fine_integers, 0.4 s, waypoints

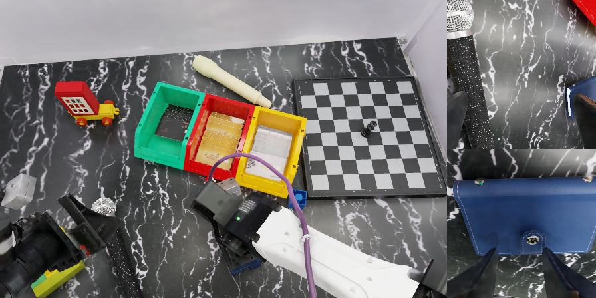R 213 -53 36, 8 3 -100, 33 -94 0, 38. L 260 215 152, 68 -30 -67, 17 -82 54, 87. Camera 133 -8 753, 40 -2 -91, -7 -100 -1
21307,-5345,3602,-30818,-5240,-1354,3831,26025,21503,15185,24567,4999,9079,8740

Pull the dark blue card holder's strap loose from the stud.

21218,-5445,2356,-30776,-5390,-1384,3785,26027,21502,15188,24565,4997,9081,8740
